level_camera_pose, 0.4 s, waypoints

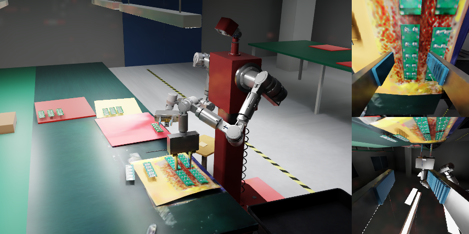R -60 710 1841, -7 0 -100, 100 -1 -7, 58. L 34 790 1484, 0 100 0, 94 0 34, 57. Camera 860, 0 34 94, 100 0 0
R485678710493500400600499493058 L509698621500600500594500534057

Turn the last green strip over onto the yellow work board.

R485677710493500400600499493057 L508687621500600501594500535057
